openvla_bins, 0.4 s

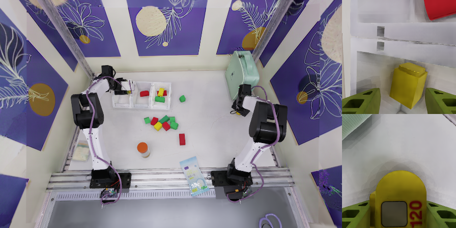R 438 -27 969, 36 15 92, 70 60 -38, 40. L -293 -173 1025, 33 -4 94, 5 100 3, 39. Camera 853, -1 -51 -86

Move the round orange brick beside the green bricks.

128 123 119 128 128 128 89 129 108 90 122 128 121 105
